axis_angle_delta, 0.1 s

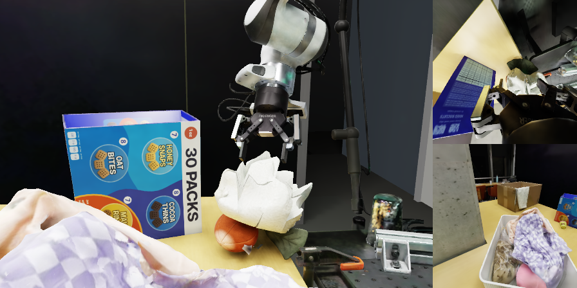R 388 -359 132, 22 53 -82, -89 46 6, 89. Camera 538 471 357, -6 -97 -22, -100 6 0

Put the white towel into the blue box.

position: -0.2 0.3 0.1; rotation: -0.87 0.26 -0.42 0.3; gripper: 8.9
